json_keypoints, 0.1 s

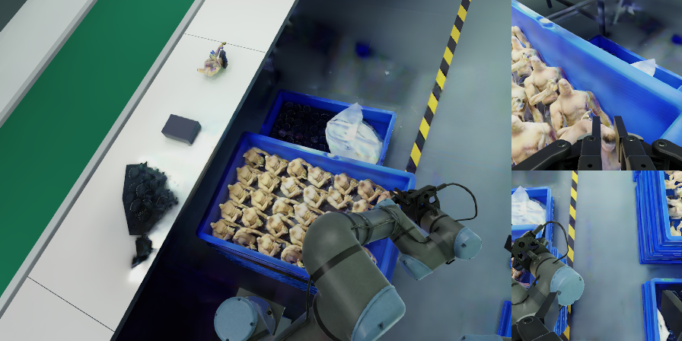R 371 -312 1012, 47 0 -88, 1 -100 0, 88. L 551 -41 617, 50 64 -58, 75 -66 -8, 14. Camera 77 -2 1803, 30 33 -89, 39 -90 -20
{"right": {"points": [314.2, -312.2, 1117.5, 370.6, -257.9, 1011.8, 371.3, -365.4, 1011.6]}, "left": {"points": [490.2, -117.9, 686.6, 563.3, -51.8, 616.0, 537.9, -29.6, 618.6]}}

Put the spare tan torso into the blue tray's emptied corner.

{"left": {"points": [490.5, -118.1, 686.4, 569.5, -57.2, 615.2, 532.0, -24.5, 619.0]}}
